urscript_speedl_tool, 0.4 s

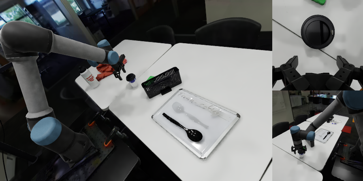R -357 554 874, 0 100 0, -28 0 -96, 85. Camera 677, -27 62 73, 92 40 0

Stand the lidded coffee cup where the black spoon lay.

speedl(in_tool([0.038, 0.000, 0.035, 0.00, 0.00, 0.00]), a=5)
rq_move(1)
